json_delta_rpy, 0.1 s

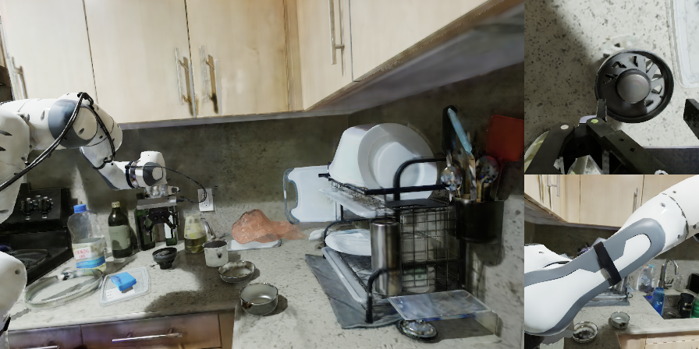R 515 402 122, 0 0 -100, -87 50 0, 74. Camera 80 -650 467, 69 72 -11, 71 -70 -7

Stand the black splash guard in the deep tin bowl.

{"arm": {"position": {"x": 0.7, "y": -0.6, "z": -7.0}, "grip": 0.60}}
